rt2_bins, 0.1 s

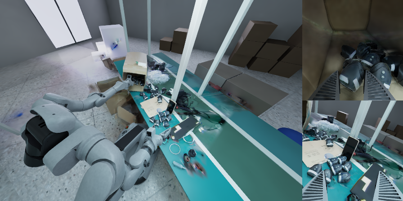R 356 -255 186, 92 1 -40, 14 -94 31, 119. L 824 417 71, 75 43 -50, 41 -90 -15, 59. Camera -2 -358 871, 59 33 -73, 50 -87 1

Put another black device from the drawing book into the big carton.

0 128 128 128 128 128 128 3 128 128 129 128 128 128 137
